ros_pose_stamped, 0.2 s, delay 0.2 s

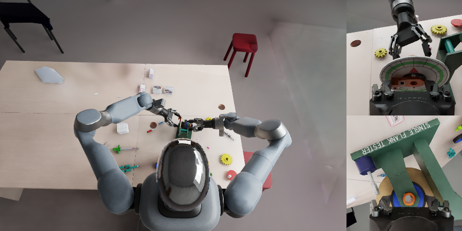R 501 -51 114, 5 97 -25, -89 15 42, 72. L 519 -17 121, -6 -71 -70, -98 17 -9, 68. Camera -116 27 1247, 52 0 -85, 2 -100 1
right_pose: {position: {x: 0.5006, y: -0.0513, z: 0.1137}, orientation: {x: -0.402, y: 0.679, z: 0.513, w: 0.338}}
right_gripper: {position: 0.0719}
left_pose: {position: {x: 0.5189, y: -0.0170, z: 0.1213}, orientation: {x: 0.581, y: -0.717, z: 0.277, w: 0.269}}
left_gripper: {position: 0.0679}

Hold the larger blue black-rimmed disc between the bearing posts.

right_pose: {position: {x: 0.5008, y: -0.0512, z: 0.1139}, orientation: {x: -0.402, y: 0.679, z: 0.513, w: 0.338}}
right_gripper: {position: 0.0871}
left_pose: {position: {x: 0.5184, y: -0.0185, z: 0.1213}, orientation: {x: 0.581, y: -0.716, z: 0.277, w: 0.268}}
left_gripper: {position: 0.0831}
